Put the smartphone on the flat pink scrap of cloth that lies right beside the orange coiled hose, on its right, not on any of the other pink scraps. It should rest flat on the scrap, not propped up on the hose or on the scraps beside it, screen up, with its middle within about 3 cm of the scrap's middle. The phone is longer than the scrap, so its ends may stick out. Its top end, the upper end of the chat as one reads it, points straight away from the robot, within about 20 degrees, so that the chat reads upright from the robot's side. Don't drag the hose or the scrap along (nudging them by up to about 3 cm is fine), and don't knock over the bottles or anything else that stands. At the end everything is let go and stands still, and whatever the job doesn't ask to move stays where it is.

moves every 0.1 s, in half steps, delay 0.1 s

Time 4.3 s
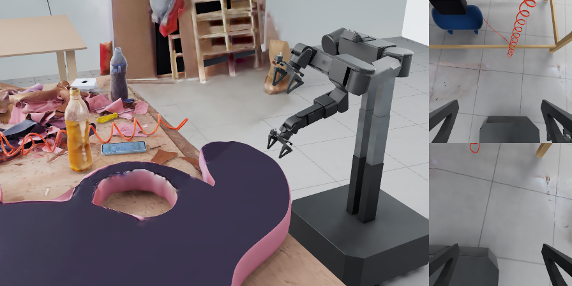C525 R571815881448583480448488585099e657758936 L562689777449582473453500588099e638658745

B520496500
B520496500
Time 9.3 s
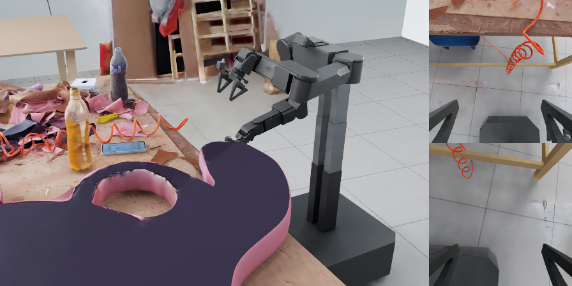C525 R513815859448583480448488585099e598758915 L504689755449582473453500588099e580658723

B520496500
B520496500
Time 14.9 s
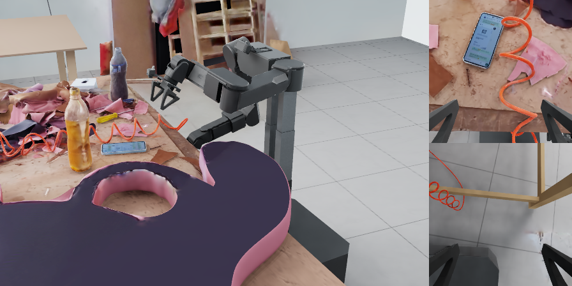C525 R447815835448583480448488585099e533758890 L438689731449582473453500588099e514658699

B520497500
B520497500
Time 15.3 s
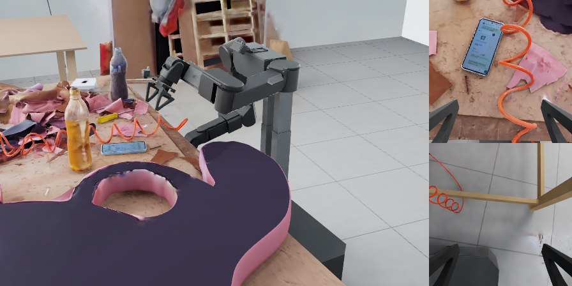C525 R442815833448583480448488585099e528758889 L434689729449582473453500588099e510658697

B515497500
B510497500
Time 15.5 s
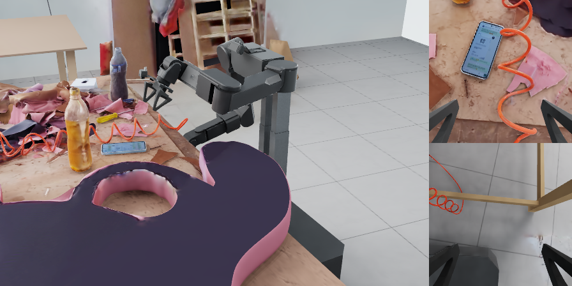C525 R440815832448583480448488585099e525758888 L431689728449582473453500588099e507658696

B505498500
hold
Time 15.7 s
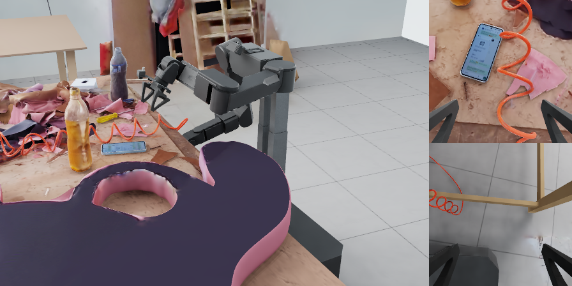C525 R439815832448583480448488585099e524758887 L430689728449582473453500588099e506658695

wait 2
L481516481503508495500
L461532462505516487500
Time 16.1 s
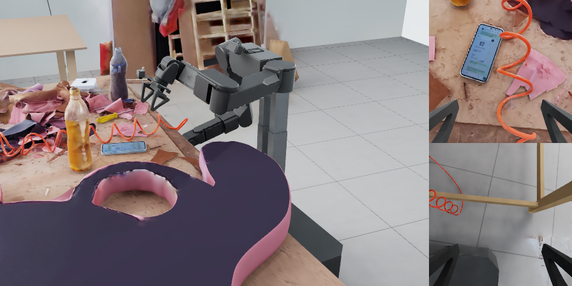C525 R439815832448583480448488585099e524758887 L429689728449582474456501590099e506659695

L439558427510514481500
L427566403512516477500e503522495
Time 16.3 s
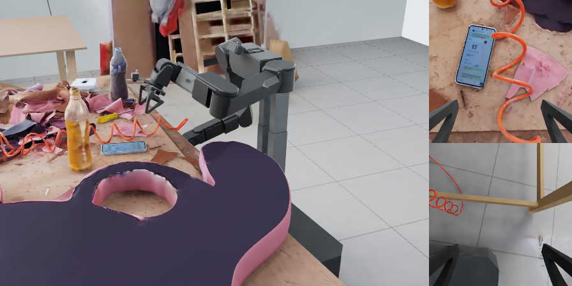C525 R439815832448583480448488585099e524758887 L424693727452585480466503594099e506663695

L423570388513512475500e492502507
L422562373505512478500
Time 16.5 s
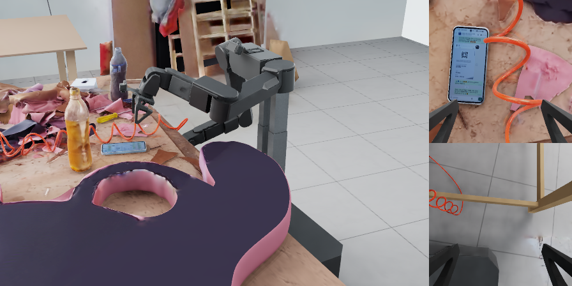C525 R439815832448583480448488585099e524758887 L417701720458590490478500598099e506666695

L436548403506502485500
L446540435504494493500
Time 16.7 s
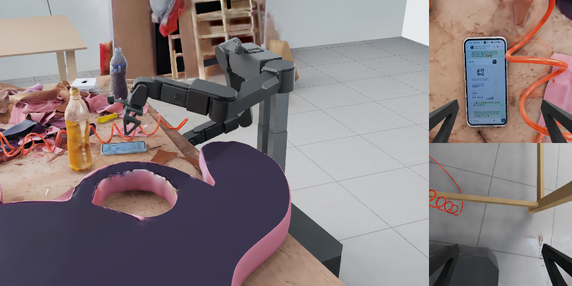C525 R439815831448583479448488585099e524758887 L410706708464593494483500599099e504666696

L472522476
L489512490502496496500e486492513
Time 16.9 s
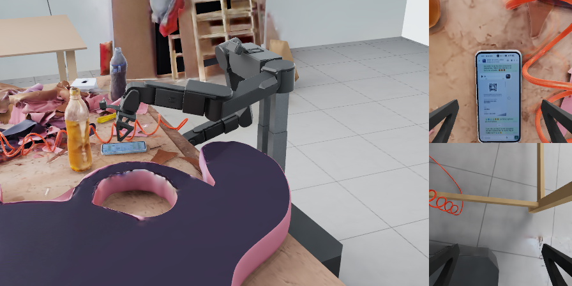C525 R439815831448583479448488585099e524758887 L405709703465594494483500599099e501666699

L497506501e495492506
hold
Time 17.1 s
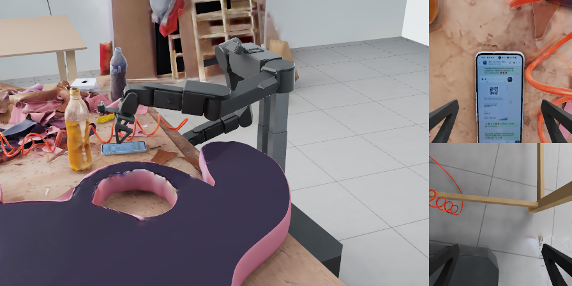C525 R439815831448583479448488585099e524758887 L405711702467594495482499598099e500666700

L495492504
L495494504
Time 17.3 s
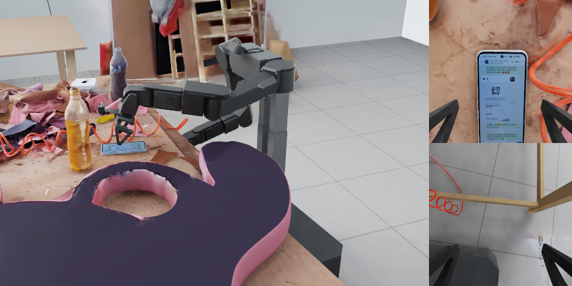C525 R439815831448583479448488585099e524758887 L405711702467594495482499598099e500666700

L495496504
L495496504
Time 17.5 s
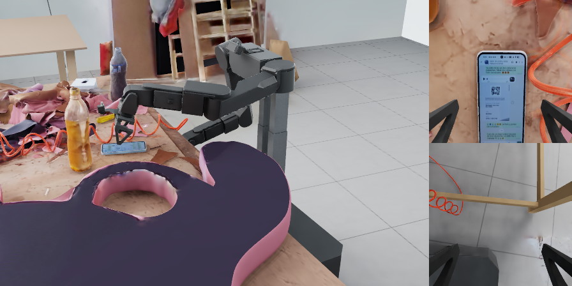C525 R439815831448583479448488585099e524758887 L405711702467594495482499598099e499665700

hold
hold
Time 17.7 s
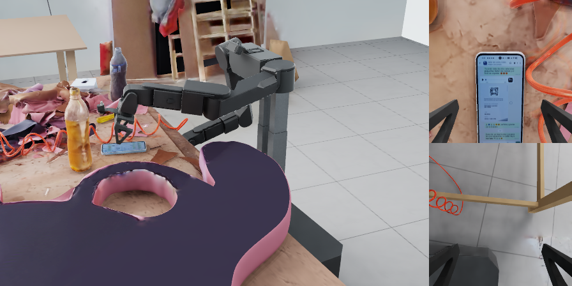C525 R439815831448583479448488585099e524758887 L405710703467594495482499598099e499665700

hold
hold
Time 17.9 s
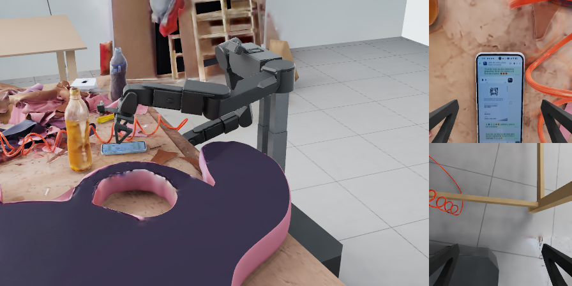C525 R439815831448583479448488585099e524758887 L405710702467594495482499598099e499665700

L500518500
L500534500
L504548500
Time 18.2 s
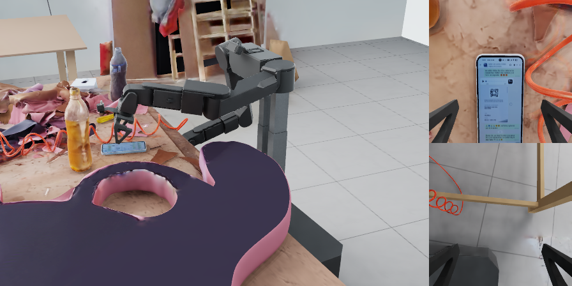C525 R439815831448583479448488585099e524758887 L404710702465594494482499598099e499665700

L508562502
L507554499
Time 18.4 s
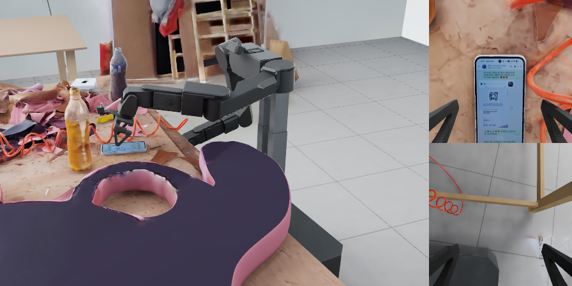C525 R439815831448583479448488585099e524758887 L404714702465594495482499598099e499667700

L507540499
L505524498
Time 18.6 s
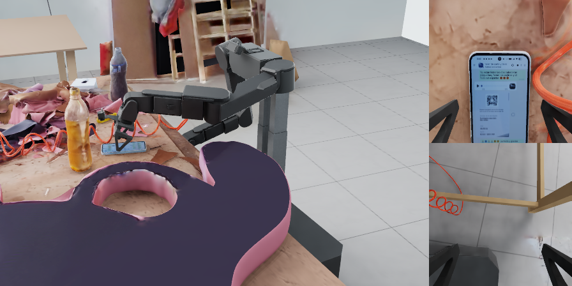C525 R439815831448583479448488585099e524758887 L404718703466594495482499598099e499669700

L505520498e500496500
L505518498501500498469e500494500
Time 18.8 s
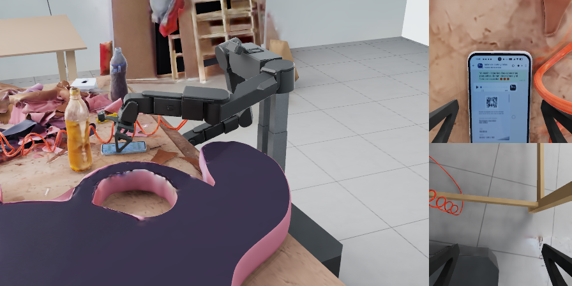C525 R439815831448583479448488585099e524758887 L404720703466594496483498598099e499670700

L507512495497498496469
L503498495500498500483
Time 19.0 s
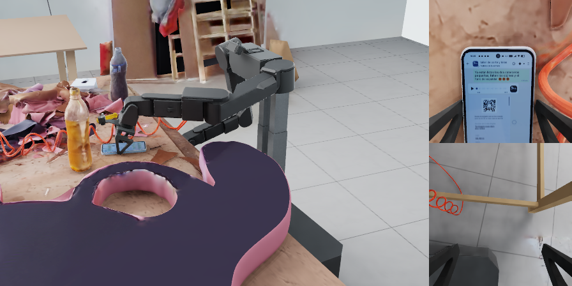C525 R439815831448583479448488585099e524758887 L405722703467594495482499598082e498670700

L502496496500500500490
L502496496500500500490
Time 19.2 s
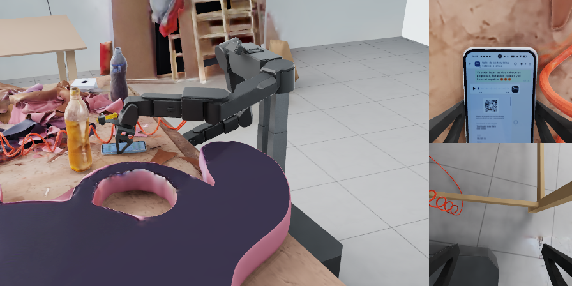C525 R439815831448583479448488585099e524758887 L405722703467594495482499598079e498669700

L502496496500500500490
L502484496
L502470496
L504464488
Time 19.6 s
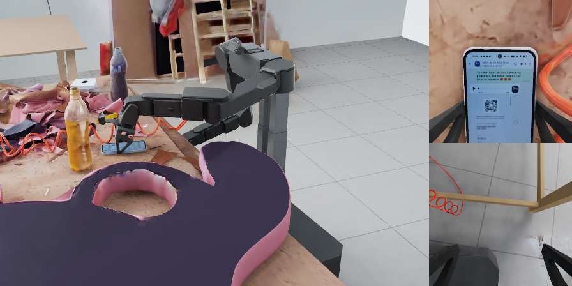C525 R439815831448583479448488585099e524758887 L405721703467594494482500598079e498669700

L508468481
L510466481
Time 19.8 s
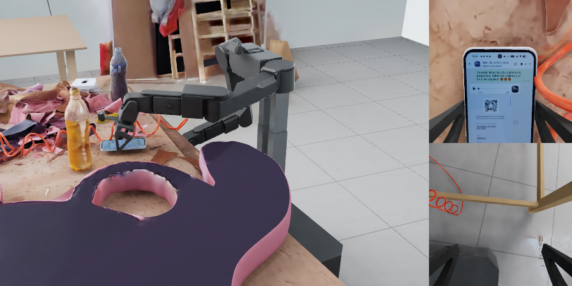C525 R439815831448583479448488585099e524758887 L405718703467594494483500598079e499667700

L513456475
L508462481
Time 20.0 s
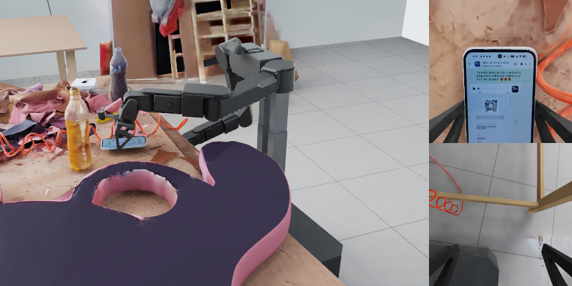C525 R439815831448583479448488585099e524758887 L406715701468595494483500599079e499665700

L503478486
L505496491
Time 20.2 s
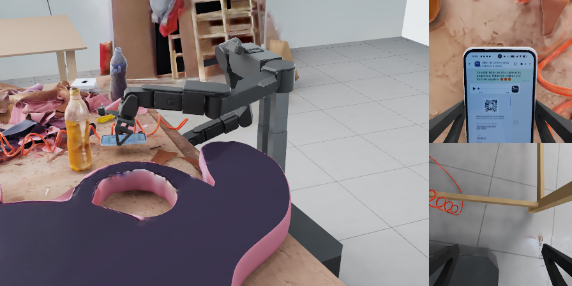C525 R439815831448583479448488585099e524758887 L405712701467594494483500599079e500664700

L506498492
L506500492
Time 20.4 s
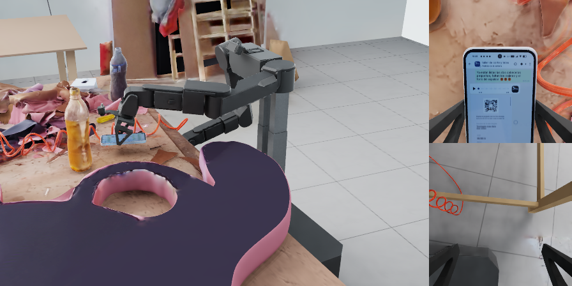C525 R439815831448583479448488585099e524758887 L406712701467594494483500599079e500664700

L506500492
L504500493
hold
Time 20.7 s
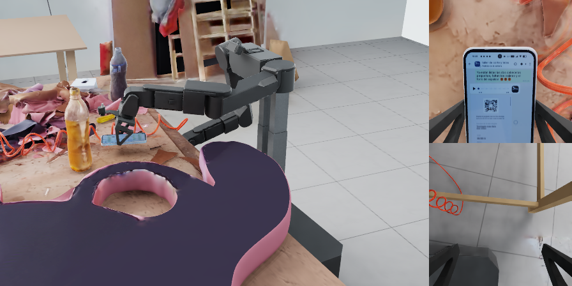C525 R439815831448583479448488585099e524758887 L406712700467594494482500598079e500664699

hold
hold
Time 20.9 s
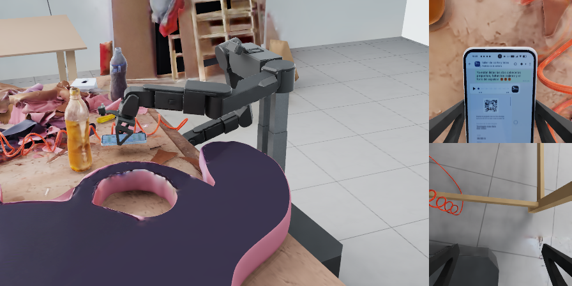C525 R439815831448583479448488585099e524758887 L406712700467594494482500598079e500664699

hold
hold
hold
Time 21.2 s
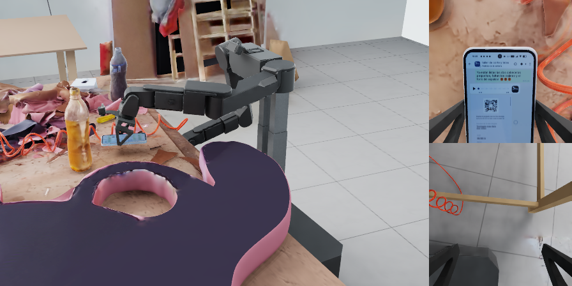C525 R439815831448583479448488585099e524758887 L406712700467594494482500598079e500664699

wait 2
L498470512
L498440526
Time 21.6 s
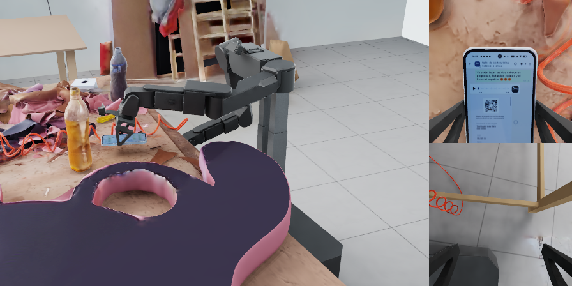C525 R439815831448583479448488585099e524758887 L406712700468594495482499598079e501664699

L485408567498490504490
L477394605496480507490
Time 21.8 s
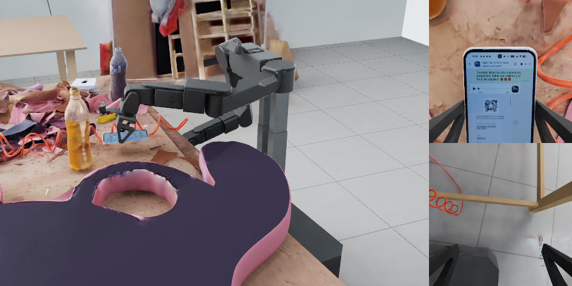C525 R439815831448583479448488585099e524758887 L408707700470595494477499597079e500661700

L467428654497484505490
L464466675496486503490e433454589
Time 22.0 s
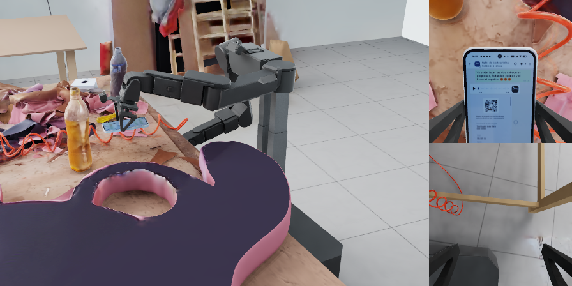C525 R439815831448583479448488584099e524758887 L407698708469595490464498593079e498656703

L470504667496486500490e429468596
L476516648489486499490
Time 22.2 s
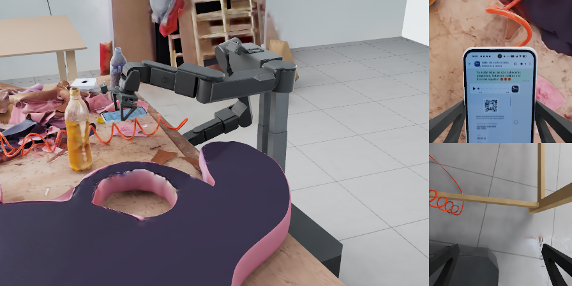C525 R439815831448583479447488584099e524758887 L404697727470595488454497589079e490653713

L481558617493496501490
L485598592496506500490
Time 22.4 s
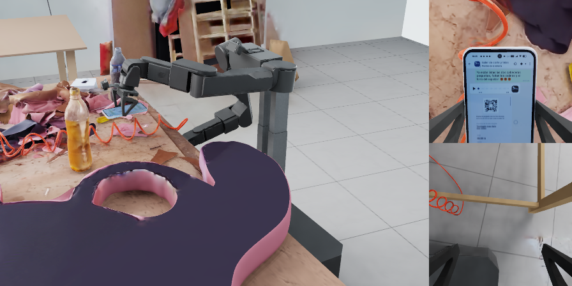C525 R439815831448583479448488584099e524758887 L401698739468594485452498588079e485654720

L499612549
L501594523
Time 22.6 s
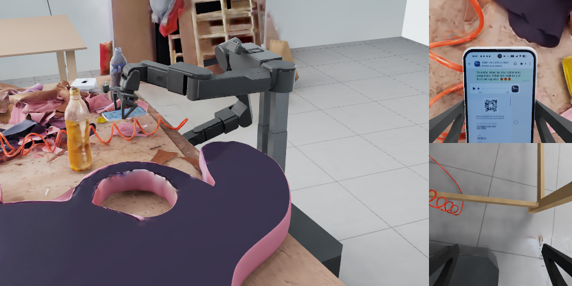C525 R439815831448583479448488585099e524758887 L401708743470594486452498588079e483658722

L496546516
L494524515e494506512
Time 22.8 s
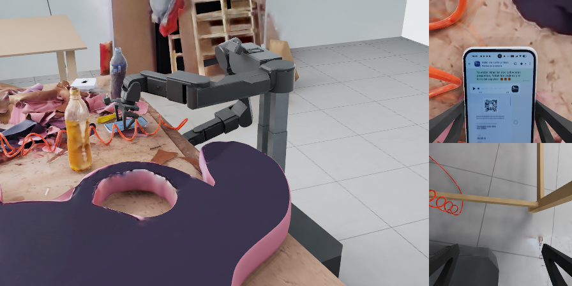C525 R439815832448583480448488585099e524758887 L401717744472595486452499588079e482664722

L496520516e494502512
L500518513494502499490
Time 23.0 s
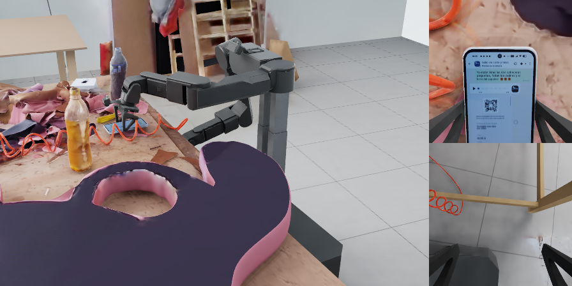C525 R439815832448583480448488585099e524758887 L401719744470595487452497588079e481665722

L497510514
L496506516
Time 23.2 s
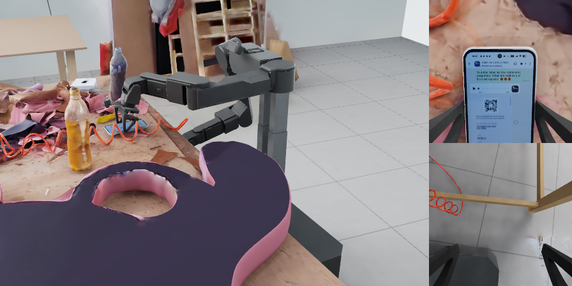C525 R439815832448583480448488585099e524758887 L401719744471595486452498588079e481665722

L496504516
L496504516
L496504516
L496504516
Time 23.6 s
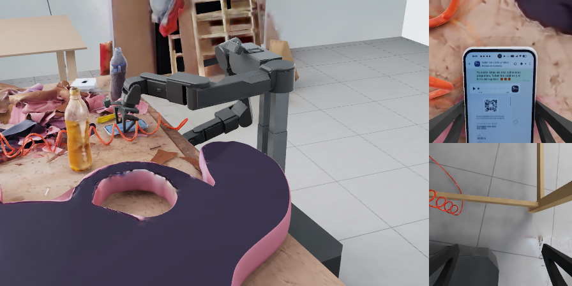C525 R439815832448583480448488585099e524758887 L401720744471594486452498588079e481665723

L497502514
L499500506
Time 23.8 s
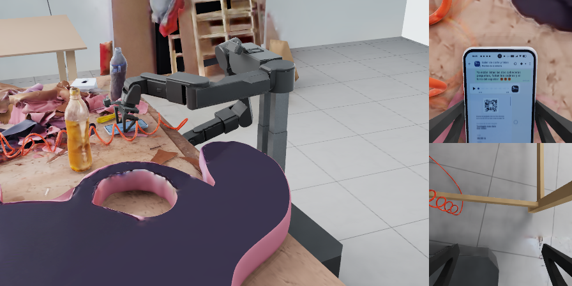C525 R439815832448583480448488585099e524758887 L400720746470594485453499588079e481665723

hold
hold
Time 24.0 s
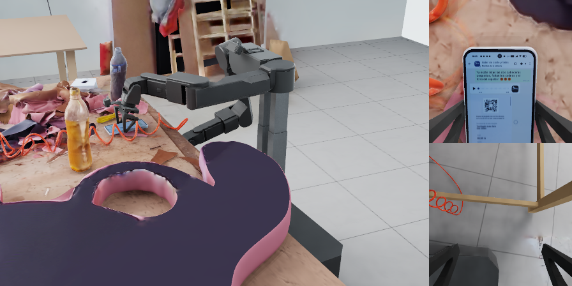C525 R439815832448583480448488585099e524758887 L400720746470594485453499588079e480665724

hold
L500502500500500500514
L500500500500500500509
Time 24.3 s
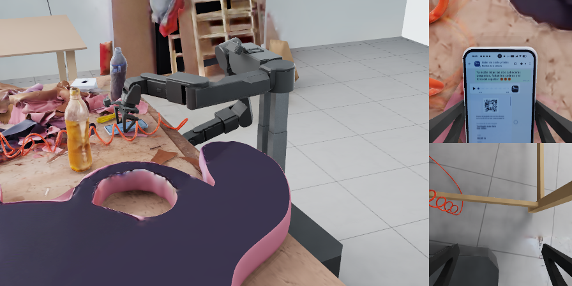C525 R439815832448583480448488585099e524758887 L400720746470594485453499588080e480665724

L500500500500500500505
hold
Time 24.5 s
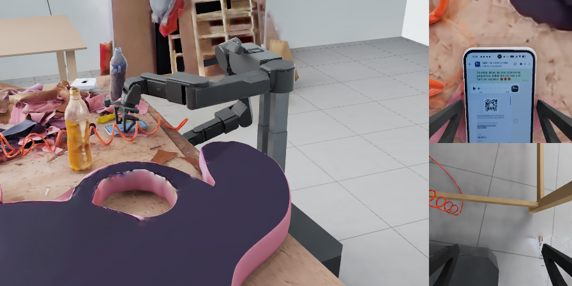C525 R439815832448583480448488585099e524758887 L400720746470594485453499588088e480665724

hold
hold
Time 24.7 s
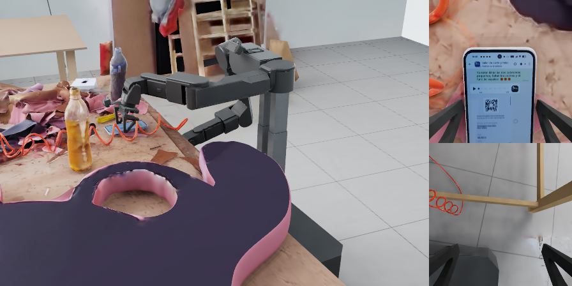C525 R439815832448583480448488585099e524758887 L400720746470594485453499588087e480665724

L500476500
L500452500
L502412501
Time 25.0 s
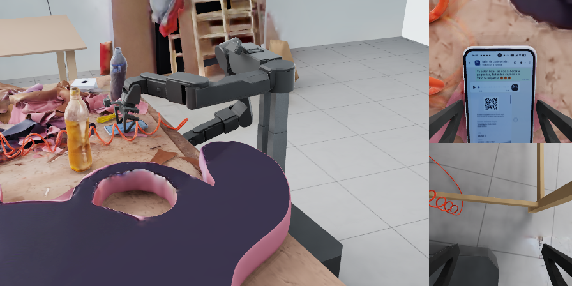C525 R439815832448583480448488585099e524758887 L401719746471595485453500588087e481664724

L505388503
L519394512
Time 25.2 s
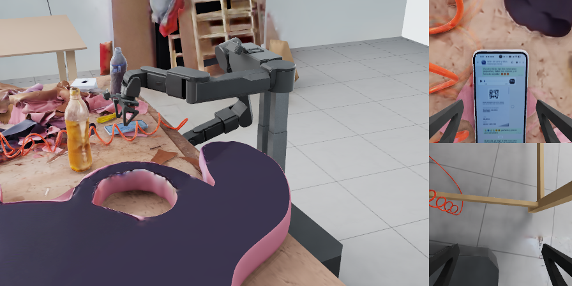C525 R439815832448583480448488585099e524758887 L401710746471594485453500588087e481658724

L533414515
L525458508
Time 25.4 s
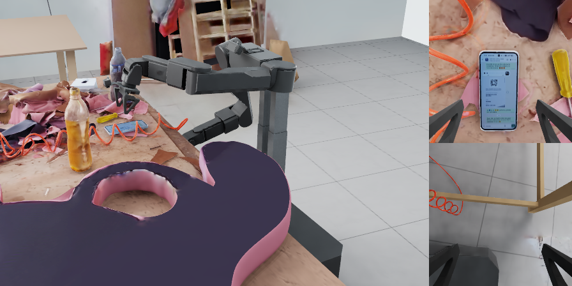C525 R439815832448583480448488585099e524758887 L403699749470594485453499588087e483651725

L510488494e511480492
L505504482e509490491
